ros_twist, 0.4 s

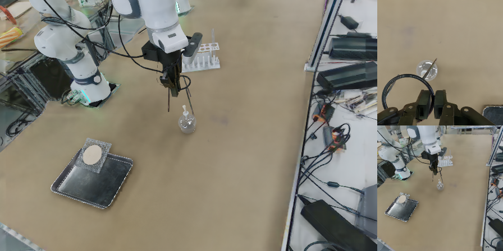R 553 -89 245, 1 0 -100, 13 -99 0, 7. Camera 883 -588 737, -34 56 -75, 91 41 -11

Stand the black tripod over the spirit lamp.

twist: {linear: {x: 0.000, y: 0.000, z: -0.001}, angular: {x: 0.00, y: 0.00, z: 0.00}}
gripper: {position: 0.000}
